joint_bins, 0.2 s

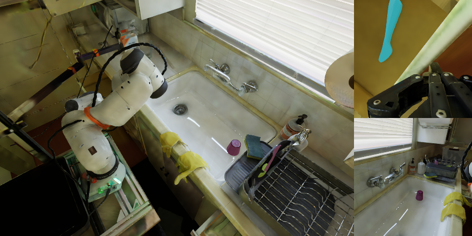R joints 4 67 59 -145 -143 124 46, 71 478 62, 23 50 -83, -77 -43 -47, 0. Camera 60 -463 1006, 36 50 -79, 81 -59 0

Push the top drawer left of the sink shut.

130 125 126 130 127 116 128 1
